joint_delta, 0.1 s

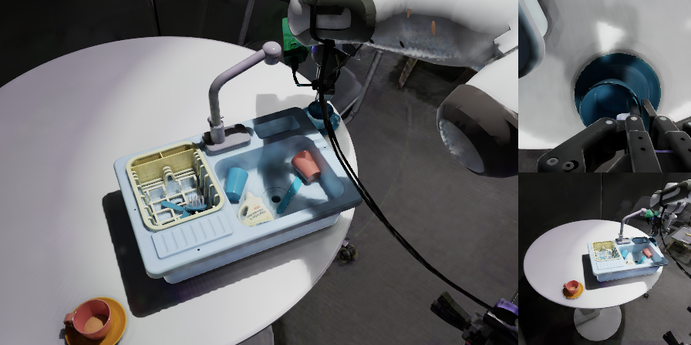R joints -8 61 -26 -65 31 118 103, 711 -300 51, 5 5 -100, 64 -77 -1, 5. Camera 262 414 772, 43 -49 -76, -75 -66 0

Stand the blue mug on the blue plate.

R500503499503499502504496
